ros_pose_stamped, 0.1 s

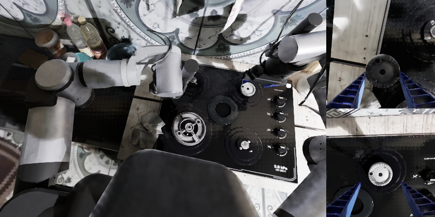R 522 -319 183, 20 -1 -98, -1 -100 1, 86. L 419 41 167, 26 6 -96, 22 -98 0, 64. Camera 139 -1 800, 31 6 -95, 19 -98 0
right_pose: {position: {x: 0.5219, y: -0.3186, z: 0.1826}, orientation: {x: 0.995, y: -0.003, z: 0.103, w: 0.004}}
right_gripper: {position: 0.0860}
left_pose: {position: {x: 0.4191, y: 0.0413, z: 0.1665}, orientation: {x: -0.985, y: -0.107, z: -0.135, w: 0.014}}
left_gripper: {position: 0.0640}

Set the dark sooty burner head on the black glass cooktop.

right_pose: {position: {x: 0.5218, y: -0.3188, z: 0.1824}, orientation: {x: 0.995, y: -0.003, z: 0.103, w: 0.003}}
right_gripper: {position: 0.0864}
left_pose: {position: {x: 0.4305, y: 0.0194, z: 0.1446}, orientation: {x: -0.987, y: -0.087, z: -0.135, w: 0.012}}
left_gripper: {position: 0.0483}
